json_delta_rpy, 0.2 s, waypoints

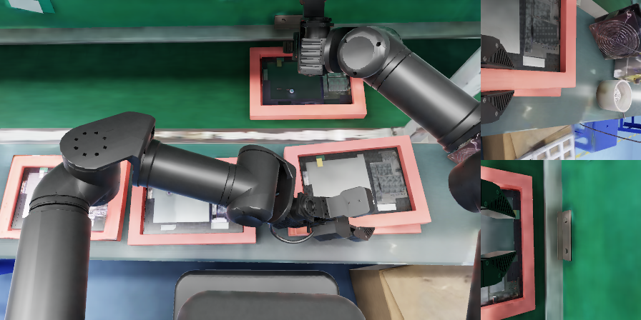R 670 -113 133, 58 0 -82, 0 -100 0, 45. L 257 -244 60, 7 -70 -71, -99 -10 1, 28. Camera 149 1 852, 30 5 -95, 2 -100 -4

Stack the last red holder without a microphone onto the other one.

{"right": {"position": {"x": -0.1, "y": -0.2, "z": -0.1}, "grip": 0.41}, "left": {"position": {"x": 1.0, "y": -0.3, "z": 15.6}, "rotation": {"roll": -0.1, "pitch": -0.3, "yaw": 0.0}, "grip": 0.18}}
